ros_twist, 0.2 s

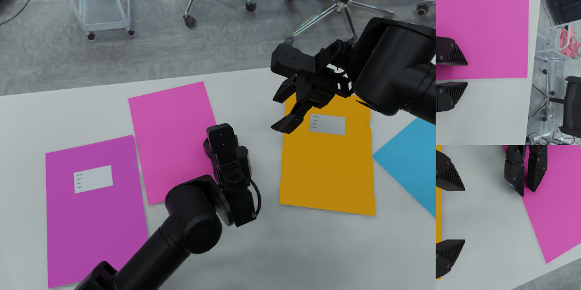R 528 -173 69, 8 36 -93, 97 -23 -1, 72. L 498 -26 20, 73 11 -67, 16 -99 2, 25. Camera 165 12 770, 39 -4 -92, -11 -99 0

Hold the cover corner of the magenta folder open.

right_twist: {linear: {x: 0.000, y: 0.000, z: 0.000}, angular: {x: 0.00, y: 0.00, z: 0.00}}
right_gripper: {position: 0.071}
left_twist: {linear: {x: 0.000, y: -0.001, z: 0.002}, angular: {x: -0.02, y: 0.01, z: 0.02}}
left_gripper: {position: 0.003}
